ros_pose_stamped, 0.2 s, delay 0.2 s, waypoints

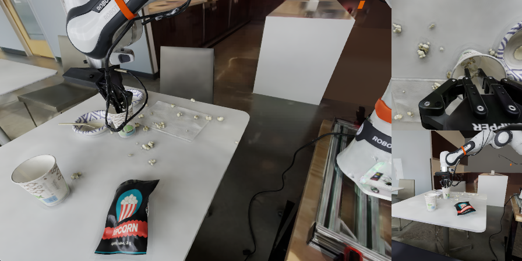R 712 217 92, -3 -1 -100, 99 11 -3, 22. Camera 173 530 447, 46 -64 -62, -82 -57 -3
pose: {position: {x: 0.7116, y: 0.2175, z: 0.0923}, orientation: {x: -0.667, y: -0.745, z: 0.013, w: 0.007}}
gripper: {position: 0.0216}

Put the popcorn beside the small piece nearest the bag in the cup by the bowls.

pose: {position: {x: 0.7155, y: 0.2199, z: 0.0906}, orientation: {x: -0.662, y: -0.749, z: 0.002, w: 0.000}}
gripper: {position: 0.0275}
